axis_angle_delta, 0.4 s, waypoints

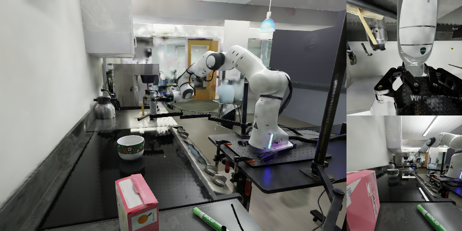R 535 -610 175, 99 16 -4, -16 99 2, 57. Camera 669 810 418, -20 -95 -25, -98 21 0

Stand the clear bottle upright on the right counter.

position: -0.1 -0.7 0.5; rotation: -0.43 -0.83 -0.37 2.5; gripper: 1.7
